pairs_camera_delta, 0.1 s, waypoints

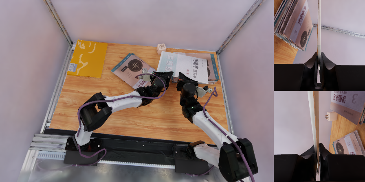R 250 -91 823, 26 -75 61, -4 63 78, 5. L 187 -98 825, 42 -69 60, 5 -64 -77, 4. Camera 921, 2 -41 -91

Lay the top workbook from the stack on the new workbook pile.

R: position x=+0 y=+1 z=-2 rotation rx=-0.4 ry=-0.4 rz=-1.1 grip=+20 | L: position x=+1 y=-5 z=+3 rotation rx=-0.2 ry=-0.4 rz=-0.6 grip=-4
